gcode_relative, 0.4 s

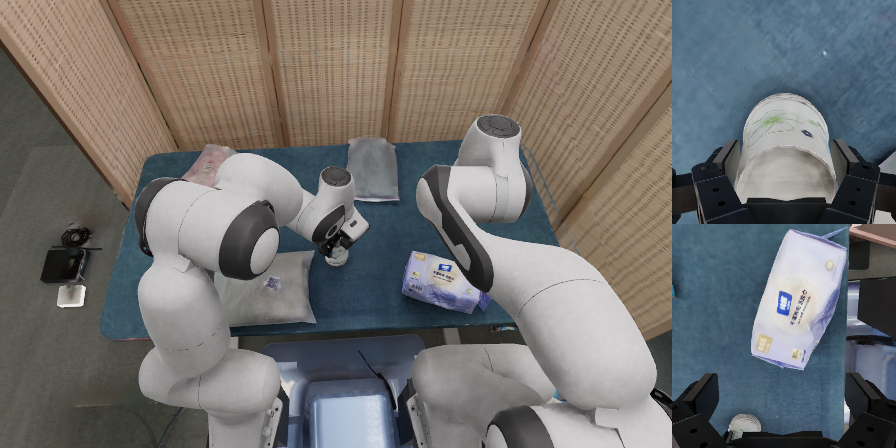R 335 -247 315, 2 1 -100, -100 1 -2, 85. L 427 17 67, 0 0 -100, -72 69 0, 62. Camera -165 14 1121, 54 0 -84, 0 -100 -1

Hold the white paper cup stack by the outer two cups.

T2 G91 G1 X0.2 Y-0.5 Z0.3 A0.0 B0.0 C0.0 S62.0
